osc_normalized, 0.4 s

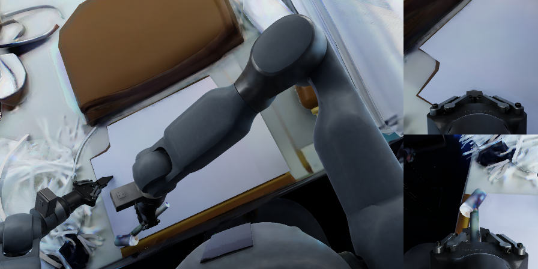R 195 268 63, -28 51 -82, 96 23 -18, 17. L 374 352 11, 37 -53 -76, -82 -58 0, 0. Camera 138 -60 897, 29 10 -95, -31 -93 -19

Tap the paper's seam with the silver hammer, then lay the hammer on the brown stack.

[0.017, -0.284, 0.044, -0.041, -0.015, 0.000, 1.00, 0.000, 0.000, 0.000, 0.000, 0.000, 0.000, 1.00]
